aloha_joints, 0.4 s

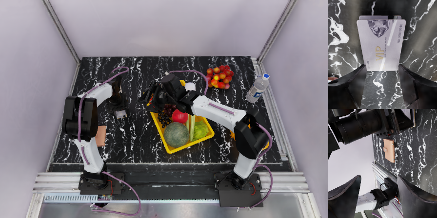R joints 46 102 78 -9 -17 70, 294 116 206, 35 78 -52, -5 -53 -84, 59. L joints -8 109 73 -43 -2 -20, 349 257 29, 18 2 -98, 23 -97 2, 53. Camera -172 14 963, 50 1 -86, 0 -100 -1
[-0.136, 1.911, 1.269, -0.749, -0.042, -0.354, 0.60, 0.802, 1.782, 1.355, -0.148, -0.296, 1.218, 0.67]

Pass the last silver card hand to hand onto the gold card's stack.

[-0.135, 1.947, 1.271, -0.742, -0.037, -0.345, 0.53, 0.802, 1.782, 1.355, -0.148, -0.296, 1.218, 0.68]
